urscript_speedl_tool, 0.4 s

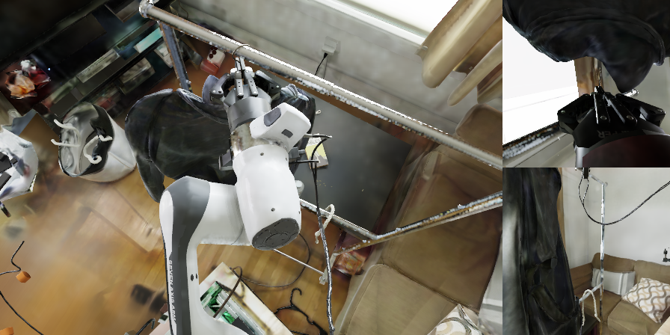R -28 583 385, -16 25 95, -98 -11 -14, 5. Camera 1725, -1 95 30, 100 1 0

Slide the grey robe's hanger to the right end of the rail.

speedl(in_tool([0.005, -0.084, -0.062, -0.01, 0.01, 0.01]), a=5)
rq_move(255)
